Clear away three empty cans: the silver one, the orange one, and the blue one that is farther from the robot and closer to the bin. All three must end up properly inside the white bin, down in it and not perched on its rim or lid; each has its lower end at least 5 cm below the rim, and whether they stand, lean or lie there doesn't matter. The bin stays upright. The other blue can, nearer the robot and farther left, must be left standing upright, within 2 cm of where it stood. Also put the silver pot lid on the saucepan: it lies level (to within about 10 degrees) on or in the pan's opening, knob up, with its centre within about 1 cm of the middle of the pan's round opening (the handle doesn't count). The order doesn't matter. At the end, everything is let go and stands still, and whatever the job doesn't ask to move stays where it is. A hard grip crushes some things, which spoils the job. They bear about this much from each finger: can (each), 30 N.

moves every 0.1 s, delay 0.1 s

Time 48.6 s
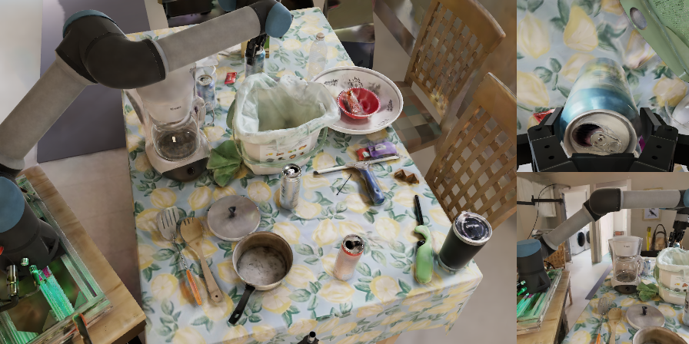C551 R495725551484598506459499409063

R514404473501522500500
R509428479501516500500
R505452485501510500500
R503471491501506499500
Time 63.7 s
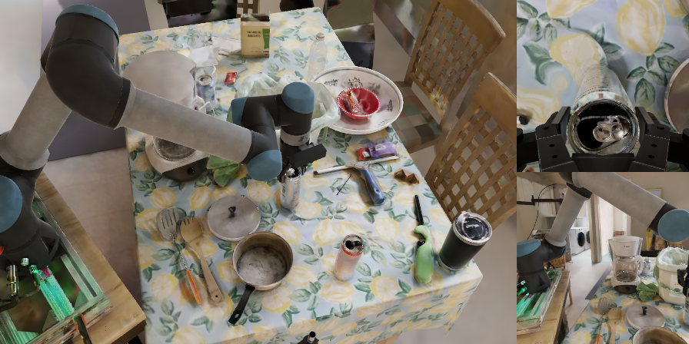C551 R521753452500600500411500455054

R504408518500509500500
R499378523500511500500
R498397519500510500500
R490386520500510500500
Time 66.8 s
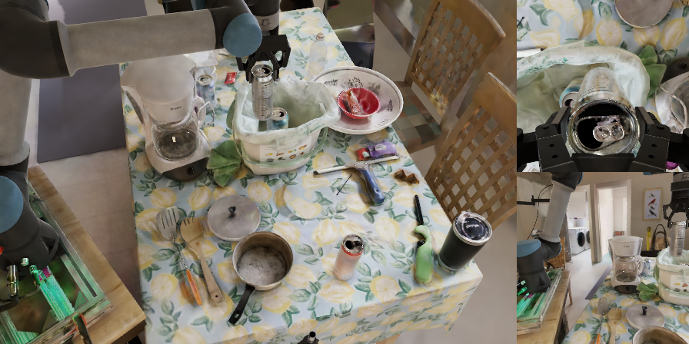C551 R500694485500600500401500487054

R499502500
R499502499
hold
hold
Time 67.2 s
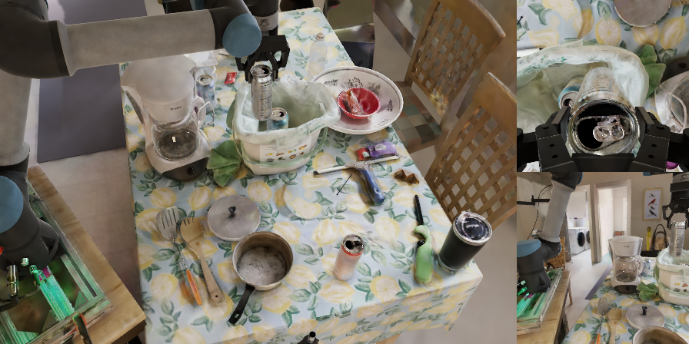C551 R499694485500600500401500487054

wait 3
R503512501
R508544502
R511584503
R510621502
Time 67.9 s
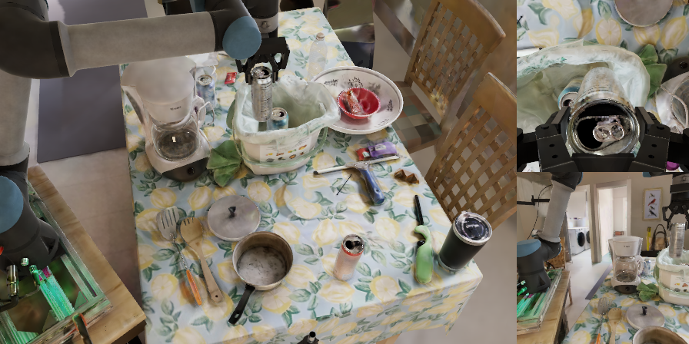C551 R500697485501600500401501487054

R507606501
R502610499
R498591498
R497568498
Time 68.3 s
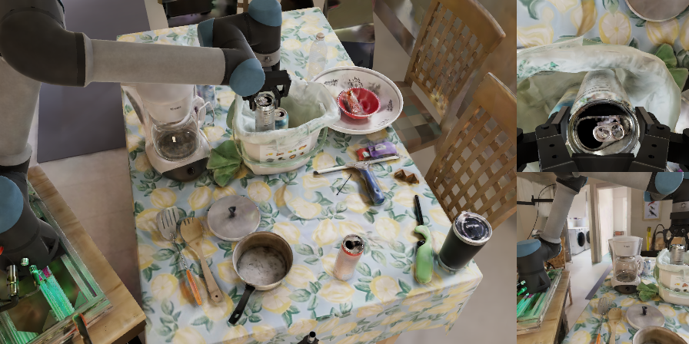C551 R502722486501600500401501487054

R497546498
R498527498
R499516498
R499510499
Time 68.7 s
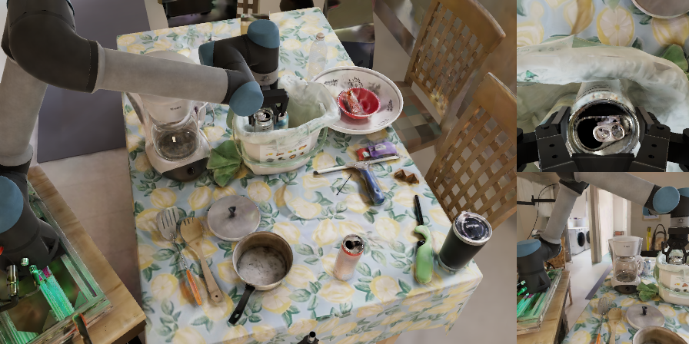C551 R501734486501600500401501487054

R500507499
R500504499
hold
hold
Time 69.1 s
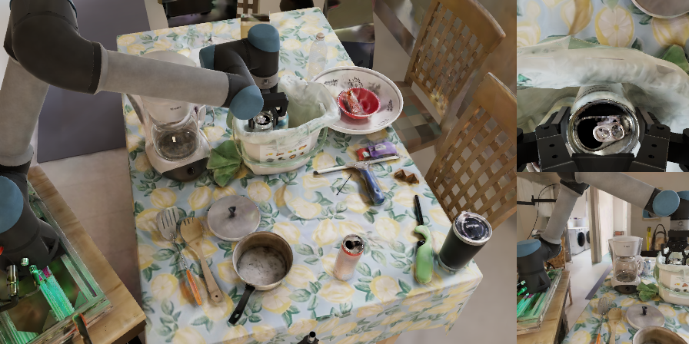C551 R501737486500600500401500487054

R500498500
R500497500
R500497500
R500497500
R501497501
R501497501
R501497501
R501497501
R501498500
hold
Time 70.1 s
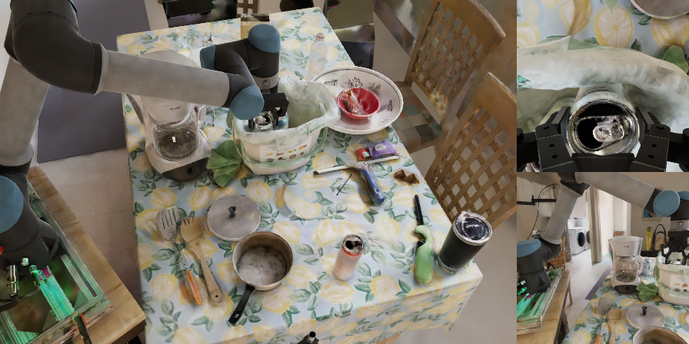C551 R501737485500600500401500487054

hold
hold
R500500500500500500513
R500501500500500500513
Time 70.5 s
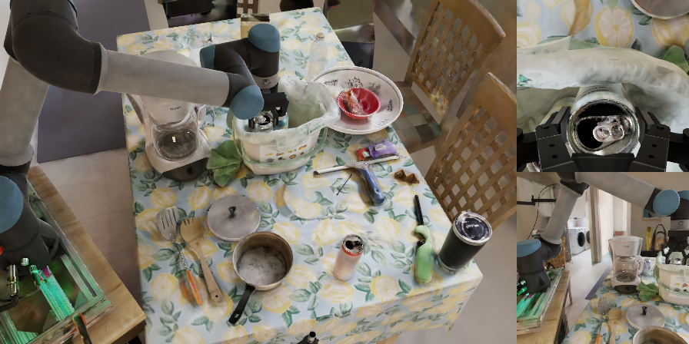C551 R501736486500600500401500487054

R500496500500500500513
R500490500500500500513
R500484500
R500480500
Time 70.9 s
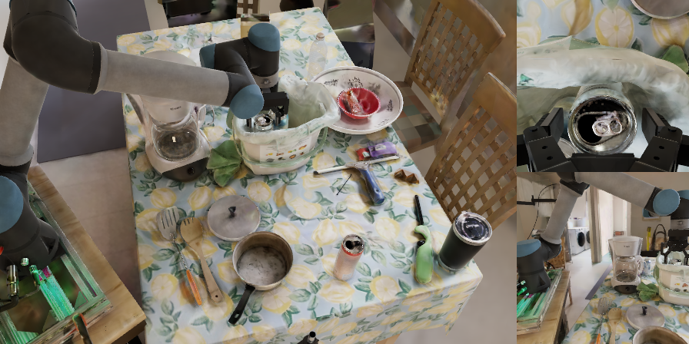C551 R501735486500600500401500487067

R500477500
R500480500
R499480500500500501518
R499479500500500501518
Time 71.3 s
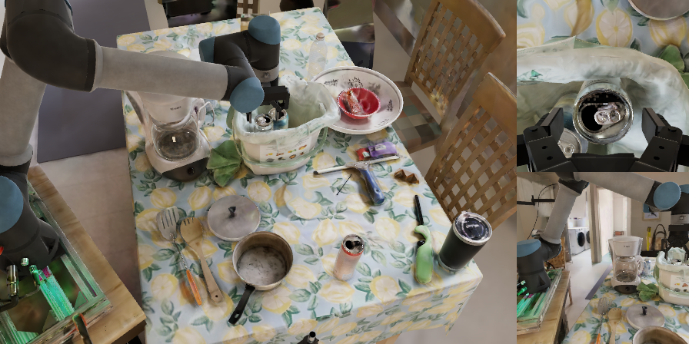C551 R501730486500600500401500487067

R499484500500500501518
R499488500500500500518
R500493500
R500497500
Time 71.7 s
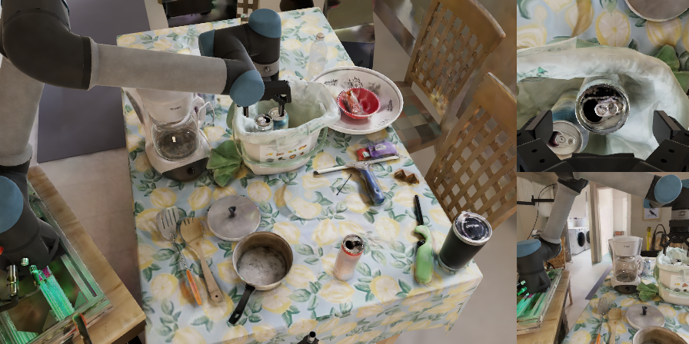C551 R501726486500600500401500487085

hold
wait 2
R510501491
R538504465
R576508425
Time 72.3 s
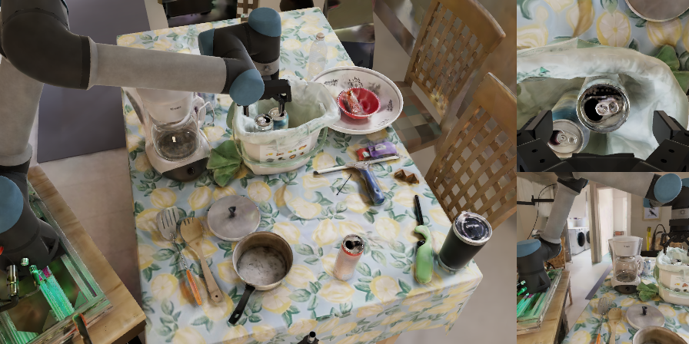C551 R502725485500600500401500487085

R571510429
R597516388
R574515409
R592520368
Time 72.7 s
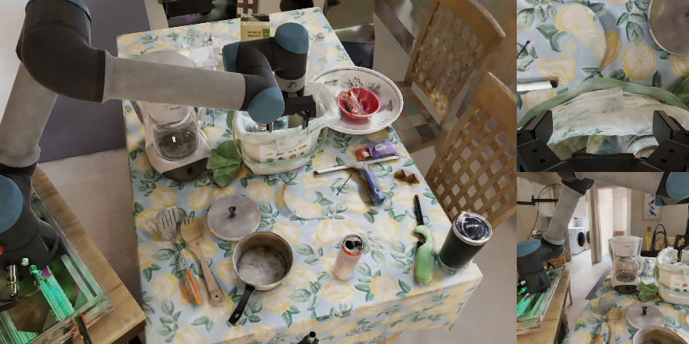C551 R520726468501600500401501487085

R569518394
R580523356
R559520387
R561524359
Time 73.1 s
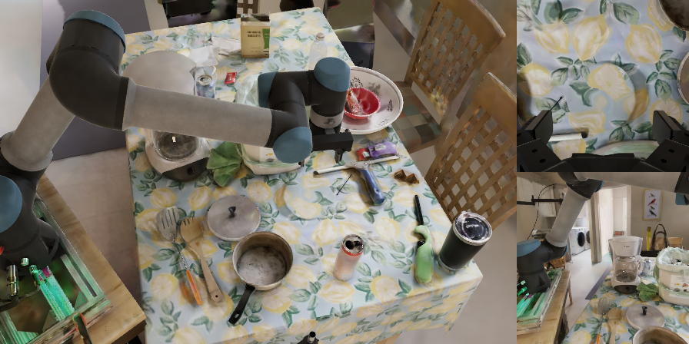C551 R539729439501600500401501487085

R543520392
R540522381
R531520397
R521517423
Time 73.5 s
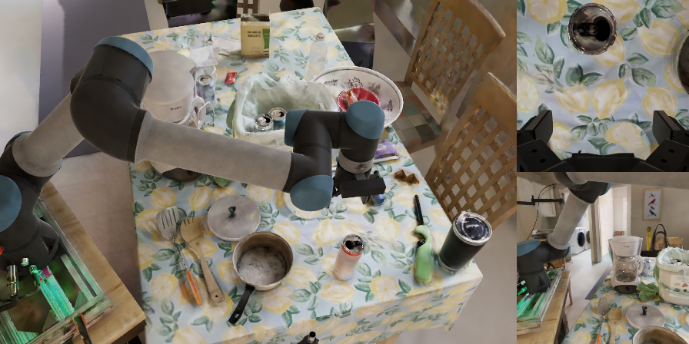C551 R551733411501600500401501487085

R513514449
R506511472
R503509487
R501508494
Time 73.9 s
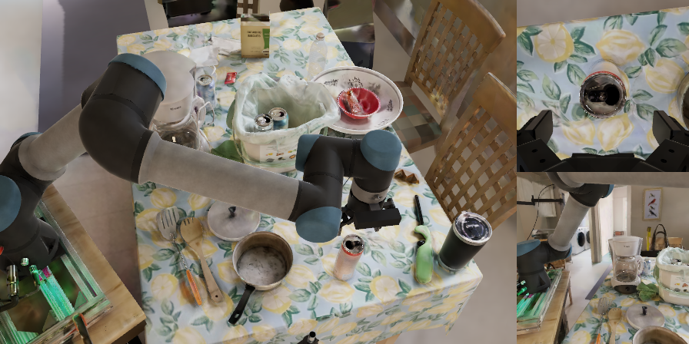C551 R556735396501600500401501487085

R500507498
R500507499
R499505500
R499503501
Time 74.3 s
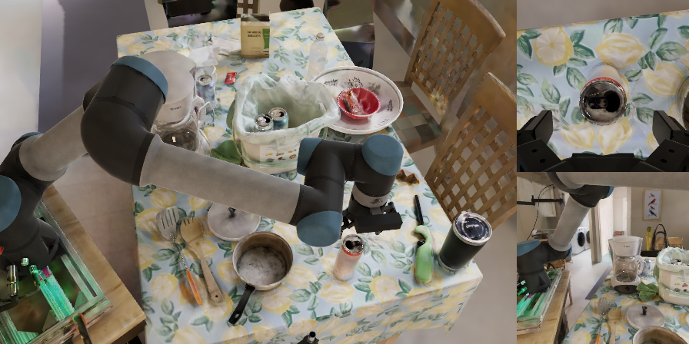C551 R556736394500600500401500487085

hold
hold
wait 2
R500518502
R498550503
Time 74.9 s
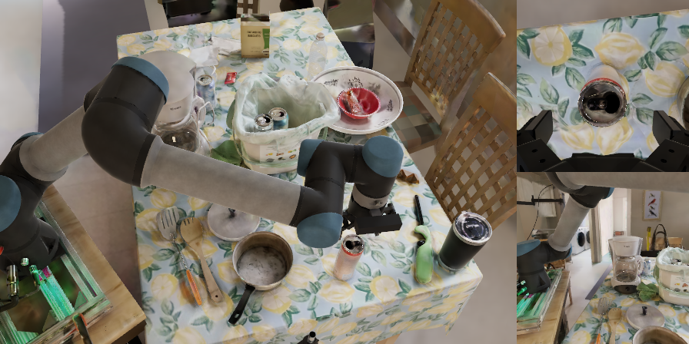C551 R556737394500600500401500487085

R497567504
R497560504
R497544503
R498526503
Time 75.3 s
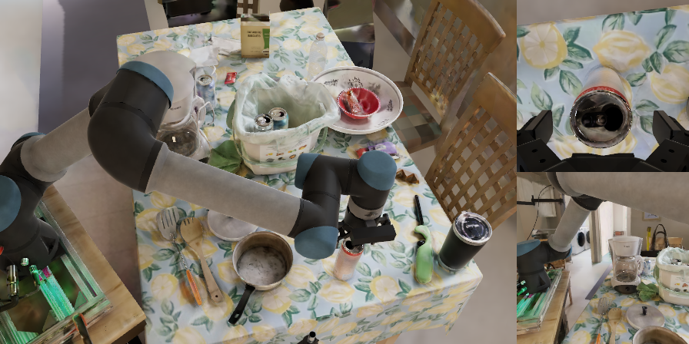C551 R555749395500600500401500487085

R499513502
R500506502
R500503502
R500502502
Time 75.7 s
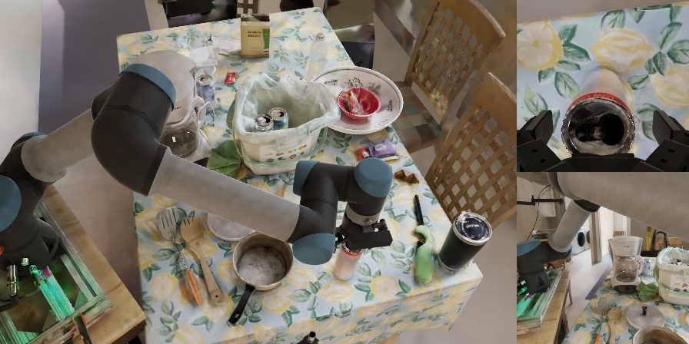C551 R555754395500600500401500487085

hold
hold
hold
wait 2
R500499499500500500467
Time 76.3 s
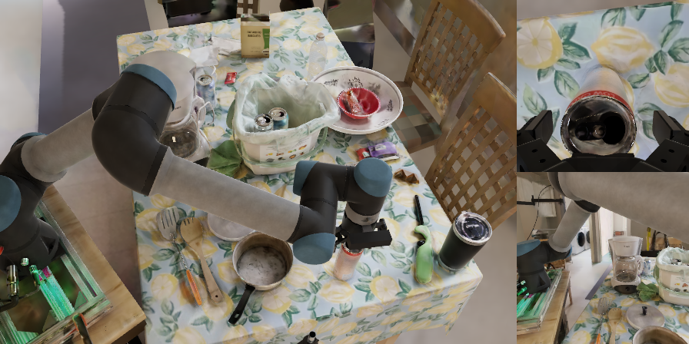C551 R555754396500600500401500487085

R500498499500500500467
R500498499500500500467
hold
R500498499500500500481
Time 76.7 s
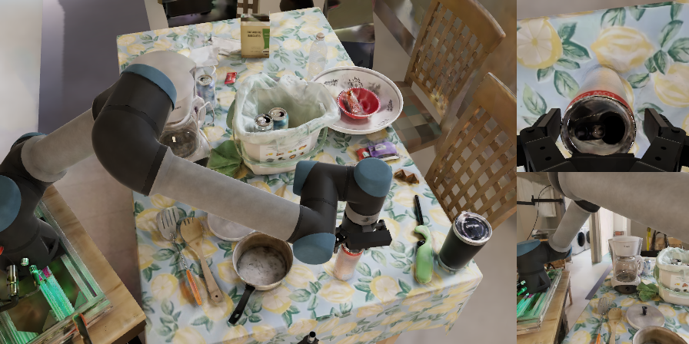C551 R555754396500600500401500487063

hold
hold
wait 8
R501487511
R500457539500497500500
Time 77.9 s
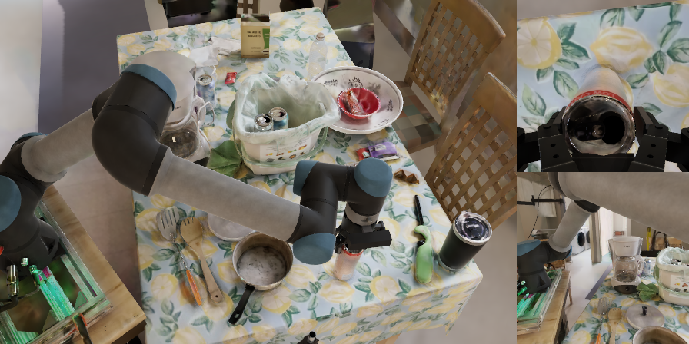C551 R555754395500600500401500487052

R495416578500493500500
R494422574500493500500
R483391602500491500500
R484415580500493500500
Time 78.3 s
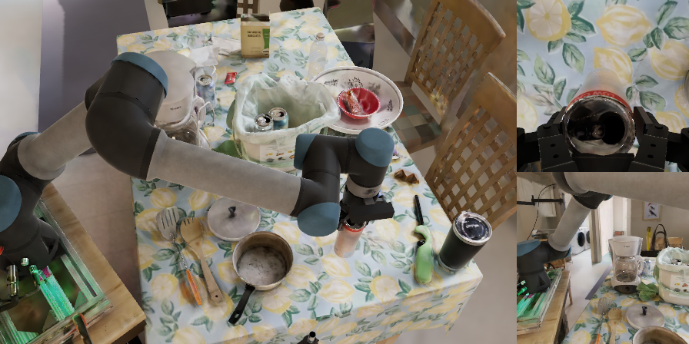C551 R554740408500600500401500484052

R472395598500491500500
R476420575500493500500
R467411582500492500500
R467423571500494500500
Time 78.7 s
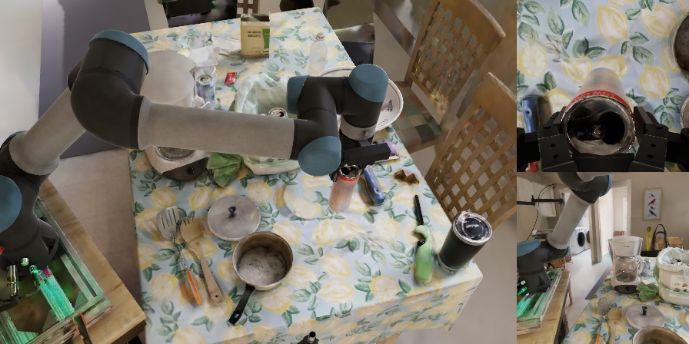C551 R550717428500600500403500477052

R473442554500495500500
R481462536500497500500
R489479521
R494490512
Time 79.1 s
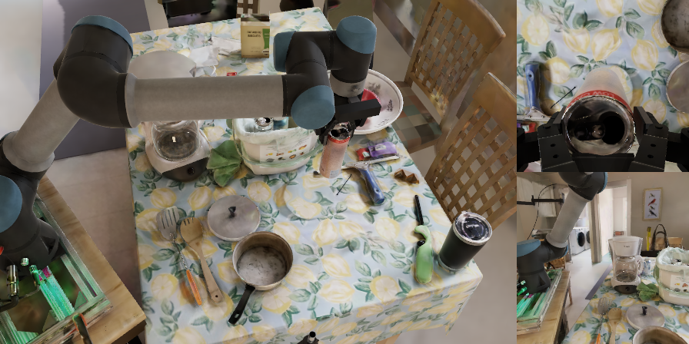C551 R543702441500600500404500473052

R497495507
R498498505
R499499504
R499500502
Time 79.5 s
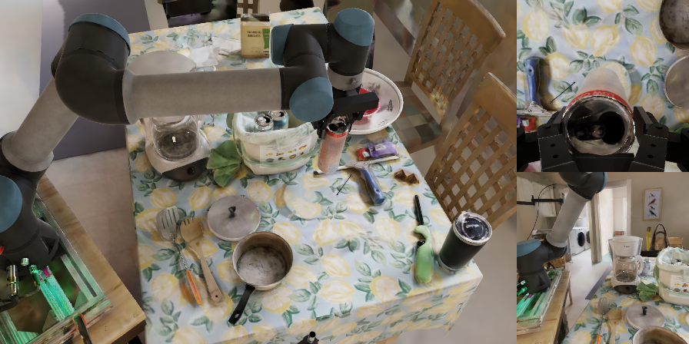C551 R542700443500600500404500473052

hold
hold
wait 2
R495496530500498500500
R476485597500493500500
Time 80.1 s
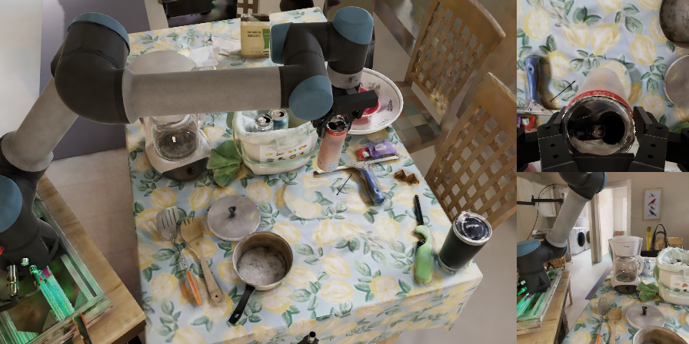C551 R542700444500600500404500472052

R452474661500488500500
R455477648500489500500
R462484614500491501500
R462488597499492501500
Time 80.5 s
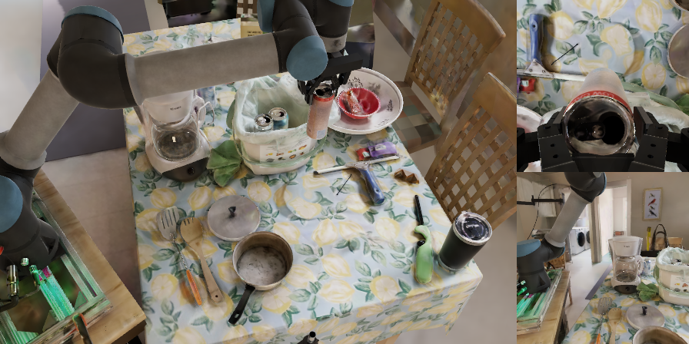C551 R535694472500600500406501466052

R474494563499495501500
R482498543499497501500
R489501525
R495503512
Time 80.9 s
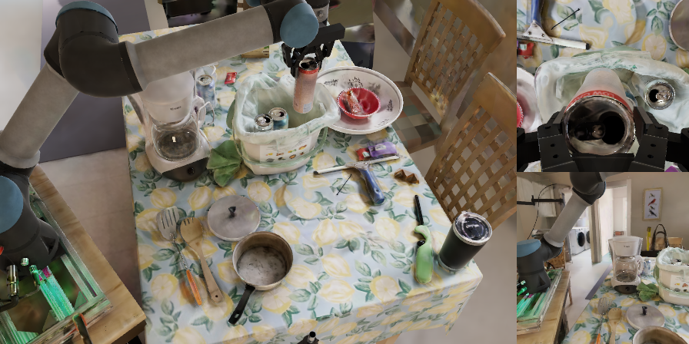C551 R527691490500600500408500461052

R498504506
R500505502
R500505501
R501504500
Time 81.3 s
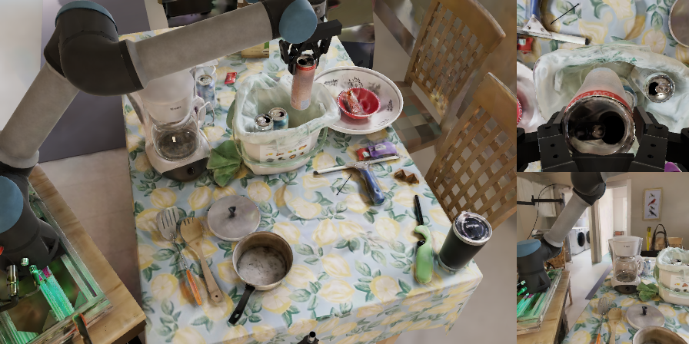C551 R526691492500600500408500461052

R501502499
R501501499
hold
hold
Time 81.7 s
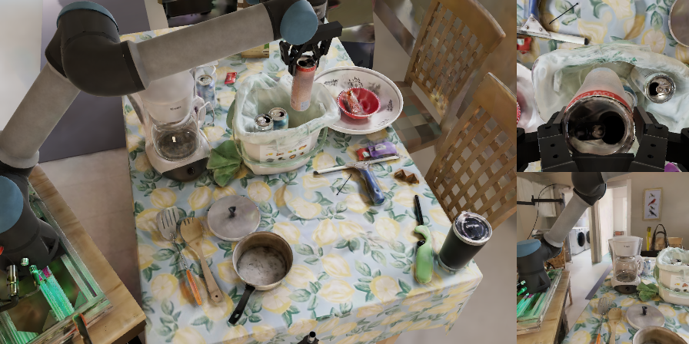C551 R527692492499600499408499461052

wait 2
R502509500
R507535501
R511570503
R512605503
R508628501
R505606500
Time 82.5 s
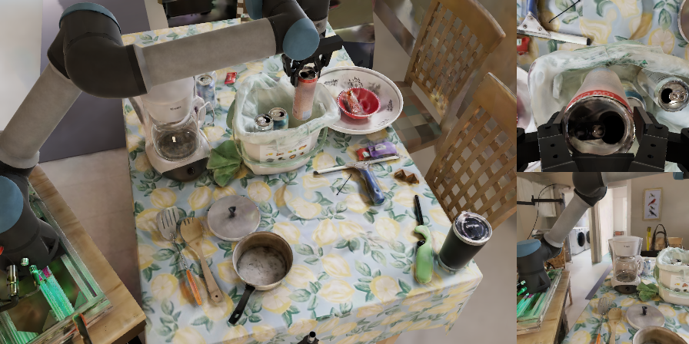C551 R529705493500600500408500461052

R499601498
R496580497
R496557497
R496537497
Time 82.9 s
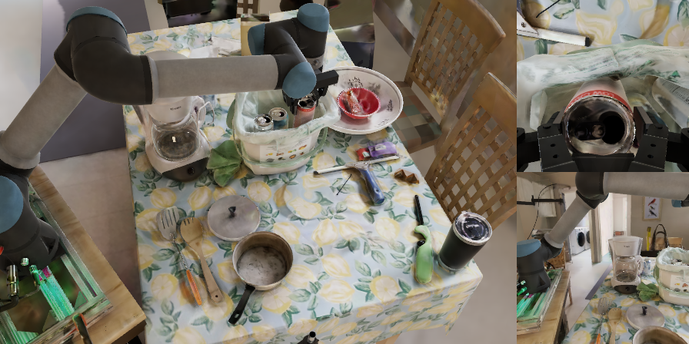C551 R530730493500600500408500461052

R497522498
R498512498
R499507498
R499505498
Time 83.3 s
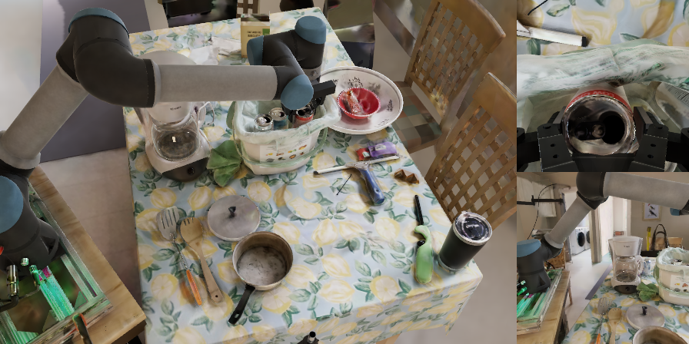C551 R529736493500600500408500461052

R499503499
R499502499
hold
hold
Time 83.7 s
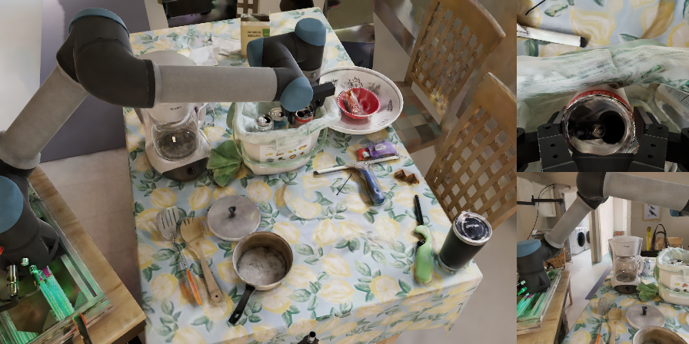C551 R529737492500600500408499461052

hold
hold
hold
R501499500500500500513
R501500500500500500513
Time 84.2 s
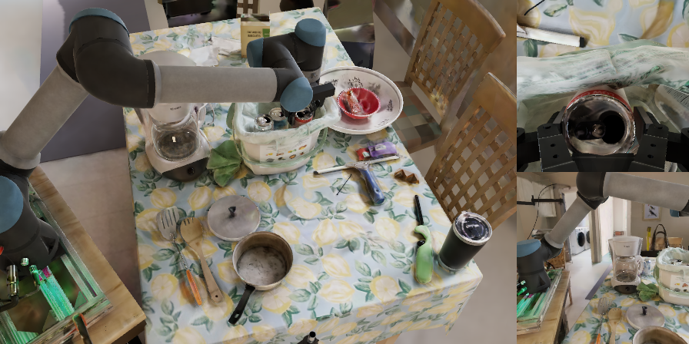C551 R529737492499600499408499461052

R501494500500500500513
R501489500500500500513
R501483501
R500478501
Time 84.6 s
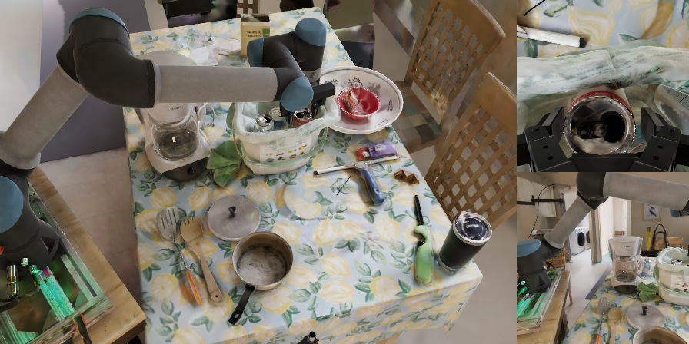C551 R529737492499600499408499461065

R500474501
R501471501
R501469501
R501470501
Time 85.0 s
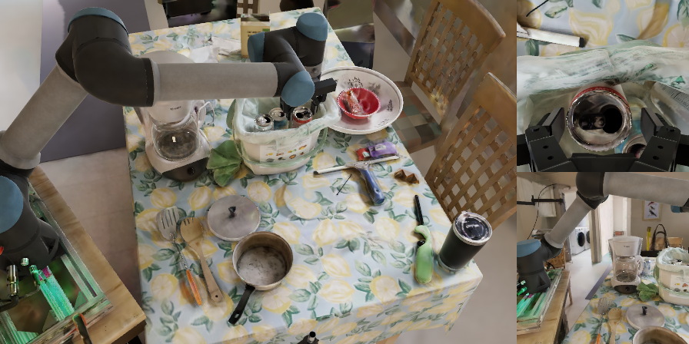C551 R529733492498600499408498461065

R501470501
R500470501
R500469501
R500468501
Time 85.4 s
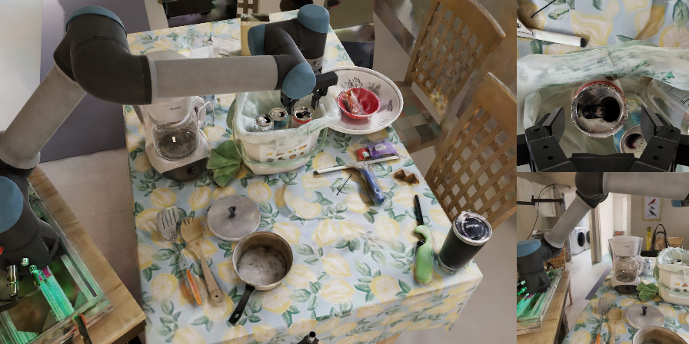C551 R529727492498600499408498461065

R501468501
R501469501
R501469501
R500469501
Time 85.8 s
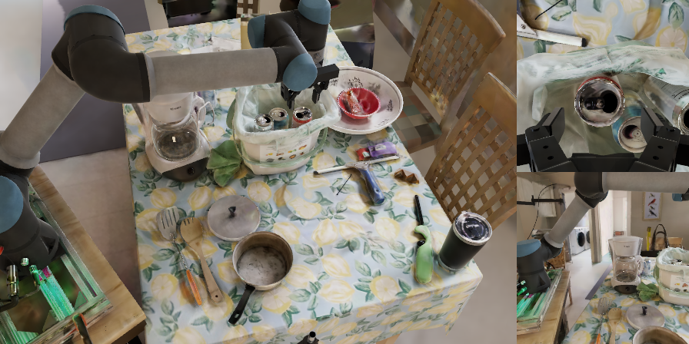C551 R529722492498600499408498461065

R500475501
R500480501
R500485501
R500489501
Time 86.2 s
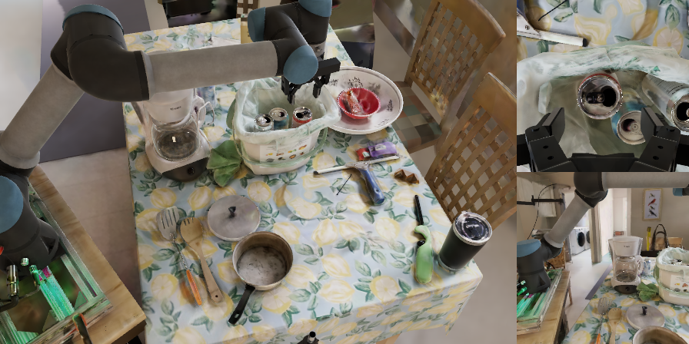C551 R529717492498600499408498461065

R500491501
R500492501
R500492501
R500494501
